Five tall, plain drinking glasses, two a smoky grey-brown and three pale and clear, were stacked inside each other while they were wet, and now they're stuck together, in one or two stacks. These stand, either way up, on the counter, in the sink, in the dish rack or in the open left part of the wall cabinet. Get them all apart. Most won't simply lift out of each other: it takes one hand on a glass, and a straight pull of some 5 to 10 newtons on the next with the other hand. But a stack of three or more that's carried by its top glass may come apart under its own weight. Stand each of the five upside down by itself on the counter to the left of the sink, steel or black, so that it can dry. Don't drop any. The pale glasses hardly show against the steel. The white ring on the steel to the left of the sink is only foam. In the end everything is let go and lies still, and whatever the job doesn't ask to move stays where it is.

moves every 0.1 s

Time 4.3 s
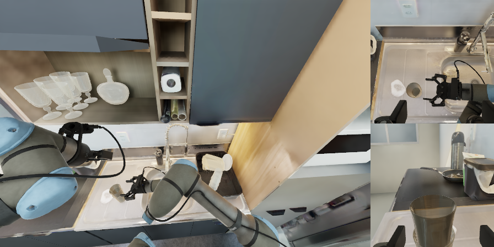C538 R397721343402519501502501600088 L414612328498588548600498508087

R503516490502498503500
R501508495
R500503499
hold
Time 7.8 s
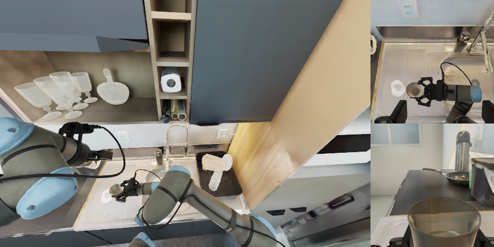C538 R382726342402517500500500600065 L414612328498588548600498508087

R500494500
R500490500
R499486500
R499485500
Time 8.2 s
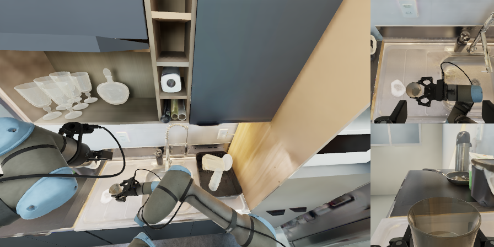C538 R382724342402518500500500600065 L414612328498588548600498508087

R499487500
R500491500
R499494500
R499496500
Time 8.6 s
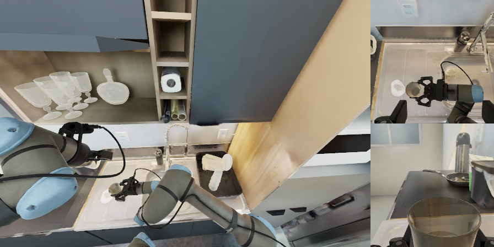C538 R382722341402518500500500600065 L414612328498588548600498508087

R499496500
R499496500
R499495500
R499496500
R500497500
hold
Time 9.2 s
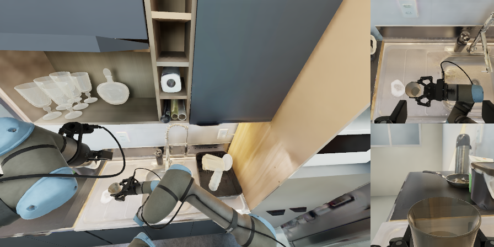C538 R382721341402517500500500600065 L414612328498588548600498508087

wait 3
R500500500506499500490
R500500500512498500490
R500500500524496500490
R500500500532495500490
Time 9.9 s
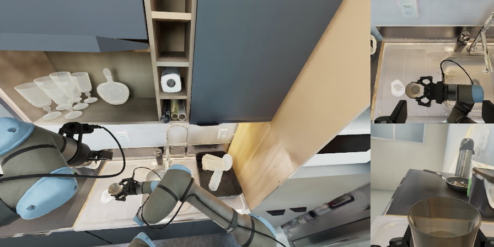C538 R382721342401517500497481598065 L414612328498588548600498508087

R500500500544492499490
R500500500550491499490
R500500500555490499490
R500501500554491500490
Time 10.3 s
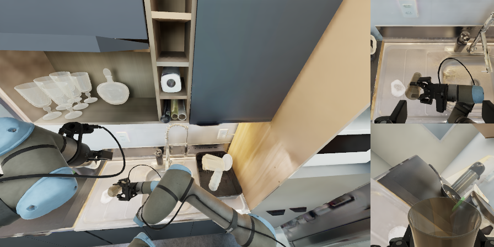C538 R382721342402518500488434574065 L414612328498588548600498508087

R500501499555491500490
R500502499554491499490
R500504499554490499490
R500504499554490499490
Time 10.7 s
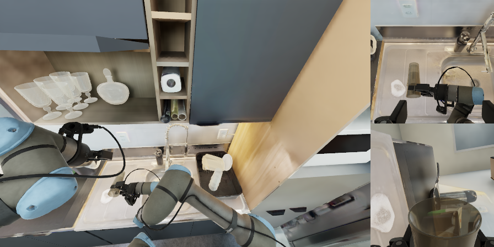C538 R382720341402517500483402505065 L414612328498588548600498508087

R500503500554490499490
R501503500555491499490
R501503500554491499490
R500503499555490500490
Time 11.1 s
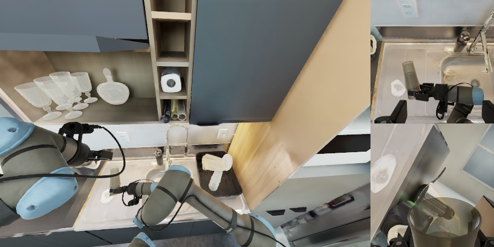C538 R382720342402517501485417447065 L414612328498588548600498508087

R500503500554490499490
R500503500554490499490
R501503501548492499490
R501502500543492500490
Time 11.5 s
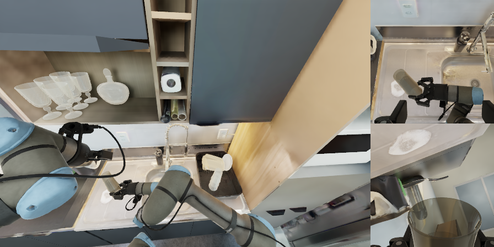C538 R382720341402517500495474404065 L414612328498588548600498508087

R501503500530495500490
R501503500522496500490
R501503501510498499490
R500504500505499499490
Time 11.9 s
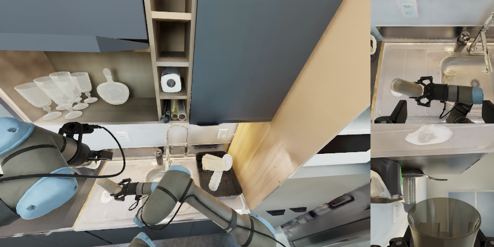C538 R382720341401517500500499400065 L414612328498588548600498508087

R500503501
hold
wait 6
L496503502499498498500
L486512507496493494500
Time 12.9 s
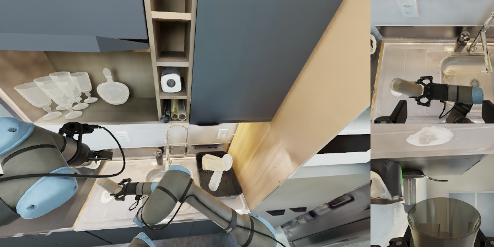C538 R382721342402518500499499400065 L413612328499588547599496509087

L472527515492486488500
L458543522488479483500
L448558525484474479500
L443571525481470478500
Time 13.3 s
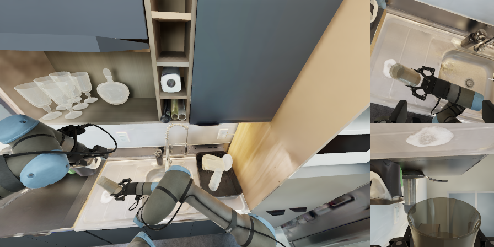C538 R382721342402518500499499400065 L399628335508594534591479537087

L443582523478467477500
L447590519476467479500
L453592513475468481500
L462590508476471484500
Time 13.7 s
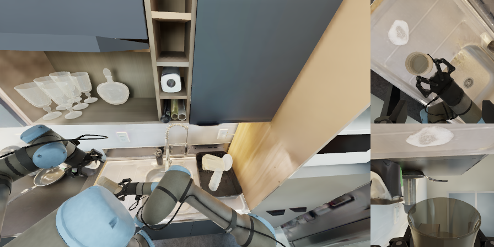C538 R382721342402518500499499400065 L381660342524596511561476575087

L471580503479475487500
L480564500483481490500
L488540499489488494500
L494518500495495498500
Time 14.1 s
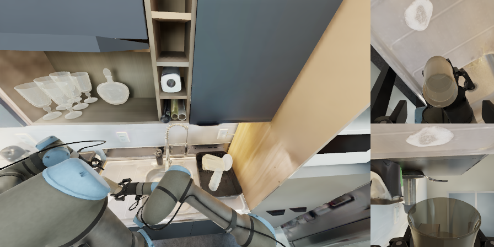C538 R382721342402518500499499400065 L374681342534594499541486590087

L498504500
hold
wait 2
L501504500
L502508500
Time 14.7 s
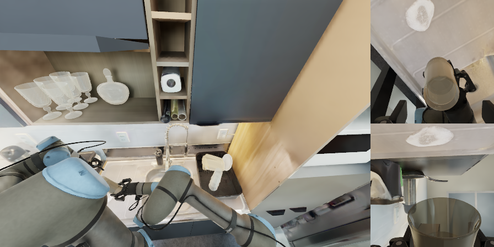C538 R382721342402518500499499400065 L374682342533594499541487590087

L504512500
L505514499
L505514499
L505515499
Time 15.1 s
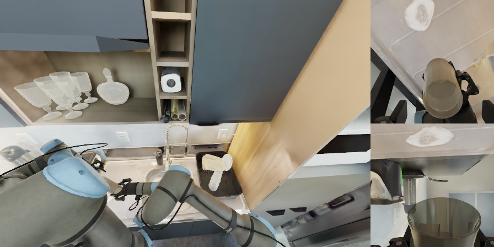C538 R382721342402518500499499400065 L375686342533594499541487590087

L505514500
L505515500
L504514500
L504515500
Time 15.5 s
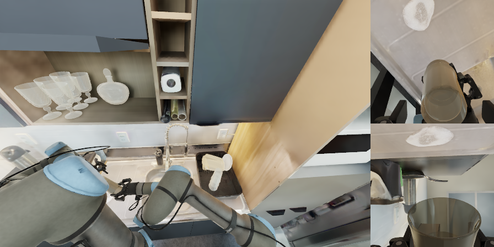C538 R382721342402518500499499400065 L376691342533594499541487590087

L504513499
L505513499
L503508499500499499460
L502505500500499499460
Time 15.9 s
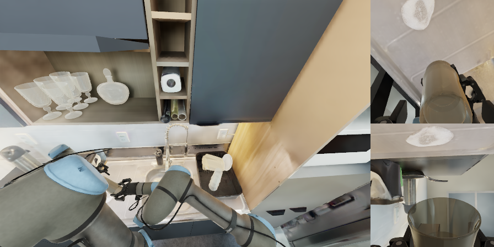C538 R382721342402518500499499400065 L378695342533594499540487590080

L501502500500499500460
L500501500500500500460
L500501500500500500460
L500500500500500500460
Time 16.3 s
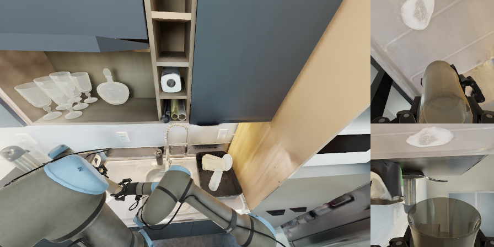C538 R382721342402518500499499400065 L378695342534594499540486591056

L499496500500500500460
L497492500500500500460
L495487500
L493484501
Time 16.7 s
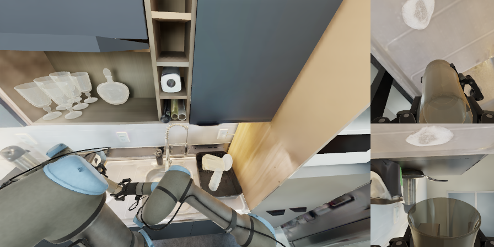C538 R382721341402518500500499400065 L377693342534594499540486591056

L493484500
L493484500
L494484500
L494484501
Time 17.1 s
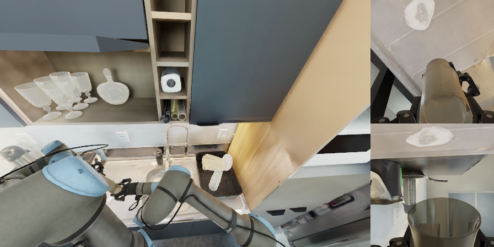C538 R382721342402518500499499400065 L375687342534594499540486591056

L494484501
L493484500
L493484500
L493484500
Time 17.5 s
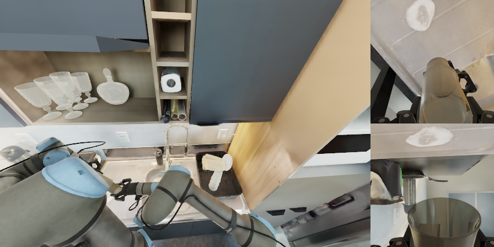C538 R382721342402518500499499400065 L373682342534594499540486591056

L494484501
L495484500
L497485500
L498486500
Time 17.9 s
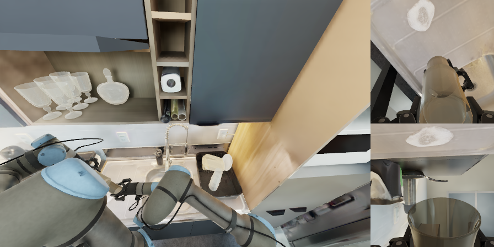C538 R382721342402518500499499400065 L372677342534594499540486591056

L499491500
L499495500
L499498500
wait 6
L490505503500500501490
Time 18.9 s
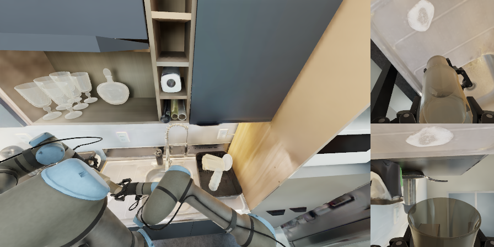C538 R382721342402518500499499400065 L371675342534594499540486591056

L462520510501500504490
L423543518501500508490
L389568520501500512490
L369587516501500514490
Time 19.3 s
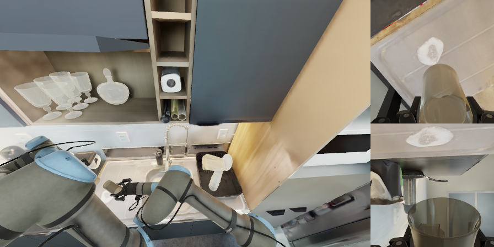C538 R382721342402518500499499400065 L349687347525597500541489590056

L413562508501500509490
L413569502500500510490
L410577496499500511490
L419570495499500510490
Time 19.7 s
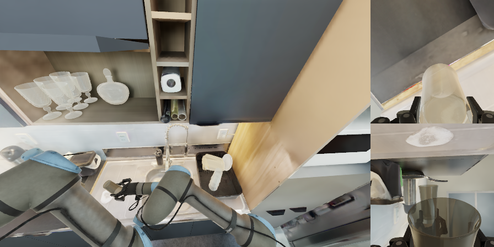C538 R382721342402518500499499400065 L308718348509600501543496590056

L436563490499500508490
L447556489500500507490
L446558488499500507490
L477528493
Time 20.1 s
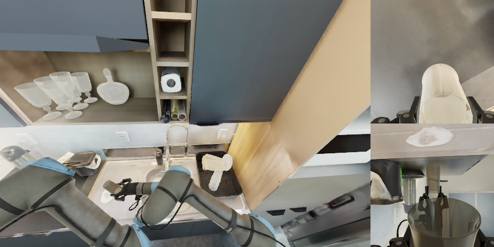C538 R382721342402518500499499400065 L290736345501600500543499590056

L496508498
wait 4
L500504500
L500506500
L500508500
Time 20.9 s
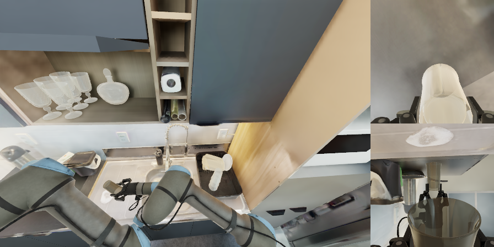C538 R382721342402518500499499400065 L289738344500600500543500590056

L500507500
L500506500
L500504500
L500503500500500500522
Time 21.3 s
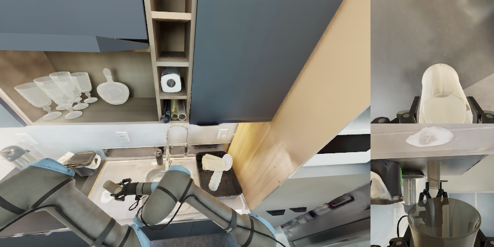C538 R382721342402518500499499400065 L288740344500600500543500590056

L500502500500500500522
L500501500500500500522
L501500500500500500517
L501496500500500500505
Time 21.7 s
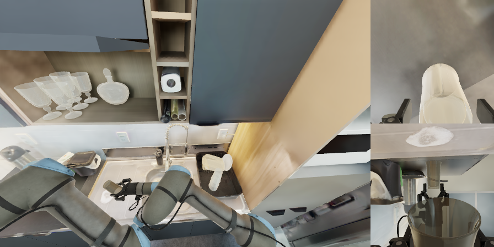C538 R382721342402518500499499400065 L288740344500600500543500590078

L501491500
L500485500
L500483500
L500483500
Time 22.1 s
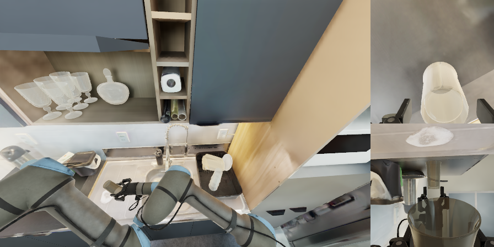C538 R382721342402518500499499400065 L289735344500600500543500590078

L500483500
L500484500
L499484501
L499489501
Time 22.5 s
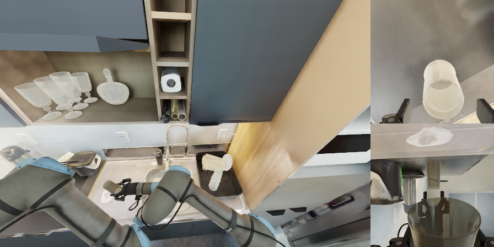C538 R382721342402518500499499400065 L289731344500600500543500590078

L499494501
L500498500
hold
hold
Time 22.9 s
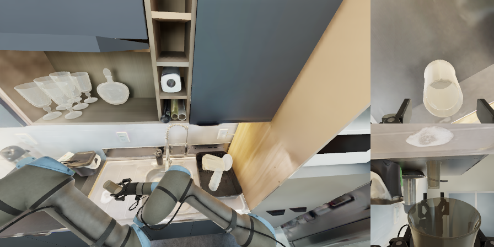C538 R382721342402518500499499400065 L289730344500600500543500590078

hold
hold
L511494503500500498500
L542478508501500494500
L585458513502500489500
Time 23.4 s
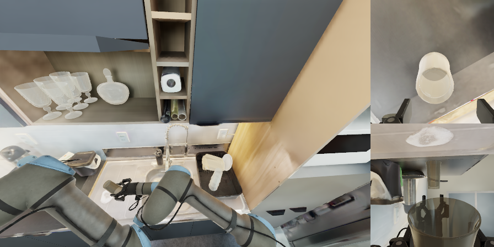C538 R382721342402518500499499400065 L293727345502600500543499590078

L626442512502500485500
L651435505501500483500
L603457500500500488500
L603461492500500488500
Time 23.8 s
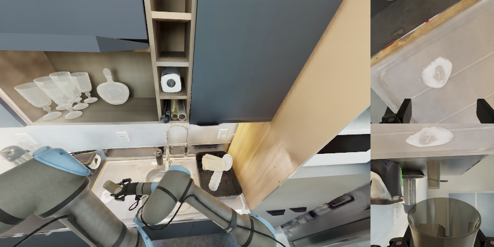C538 R382721342402518500499499400065 L341706348522598502542489590078

L606466485499500488500
L628460479498500486500
L583475484498500491500
L538490492499500495500
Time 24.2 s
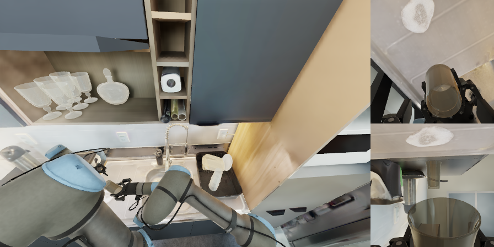C538 R382721342402518500499499400065 L376695342535594500540485590078

L510498498
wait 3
L501504499
L503508499
L504512500
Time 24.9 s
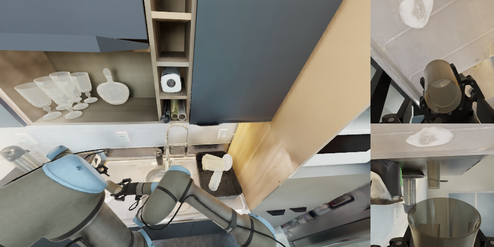C538 R382721342402518500499499400065 L378696341536593500540485590078

L505513500
L506514501
L506514500
L506514500
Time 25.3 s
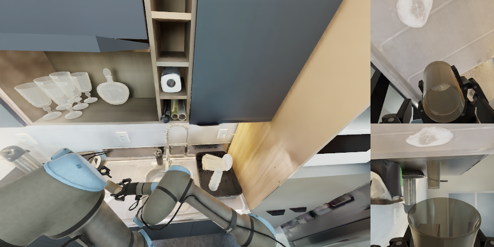C538 R382721342402518500499499400065 L380701341536593500540485590078

L505513500
L506513500
L505514500
L505513500
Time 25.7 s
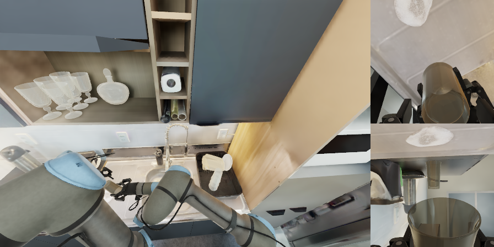C538 R382721342402518500499499400065 L381705341536593500540485590078

L505512500
L504507501500500500460
L502504500500500500460
L500501501500500500460
